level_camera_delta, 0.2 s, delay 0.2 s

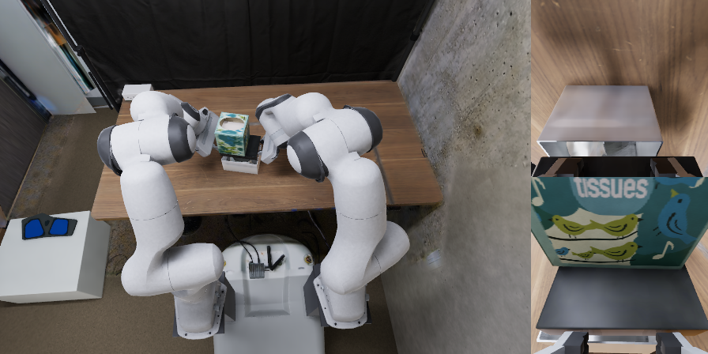R -30 1008 733, -63 78 9, 14 0 99, 44. L -213 1007 759, 63 77 -9, 14 0 99, 43. Camera 1119, -1 86 50, 100 1 0

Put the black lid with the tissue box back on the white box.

R490497487500501501499 L510499487499501499501
